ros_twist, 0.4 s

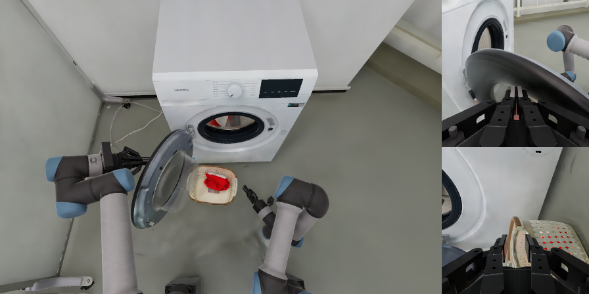R 530 -100 171, 83 54 -17, -14 -10 -98, 25. L 535 331 670, 25 -83 -50, -96 -30 0, 1. Camera 224 58 1468, 41 -1 -91, -4 -100 0

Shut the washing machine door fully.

right_twist: {linear: {x: 0.000, y: 0.000, z: 0.000}, angular: {x: 0.00, y: 0.00, z: 0.00}}
right_gripper: {position: 0.025}
left_twist: {linear: {x: -0.025, y: -0.052, z: 0.000}, angular: {x: 0.00, y: 0.01, z: 0.13}}
left_gripper: {position: 0.000}
